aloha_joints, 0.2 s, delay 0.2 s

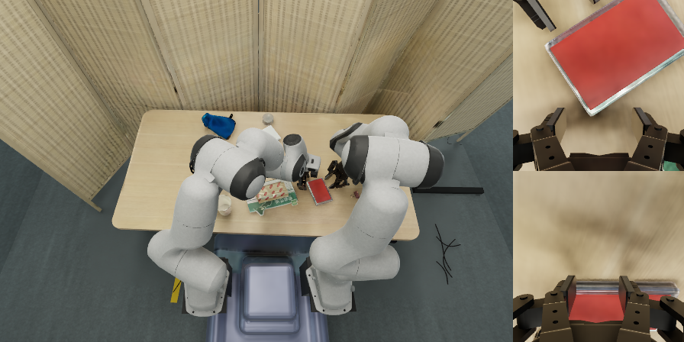R joints -8 18 -8 -141 37 138 -19, 401 -310 32, -12 40 -91, -96 -28 1, 40. L joints -29 33 -16 -121 -22 159 40, 406 -195 26, -9 -29 -95, -95 30 0, 60. Camera -141 31 1173, 47 1 -88, -1 -100 -1
[-0.510, 0.580, -0.276, -2.113, -0.385, 2.778, 0.705, 0.70, -0.135, 0.309, -0.139, -2.465, 0.644, 2.416, -0.329, 0.47]

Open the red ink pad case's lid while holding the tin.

[-0.535, 0.596, -0.257, -2.088, -0.372, 2.774, 0.682, 0.71, -0.135, 0.332, -0.134, -2.458, 0.649, 2.449, -0.338, 0.47]
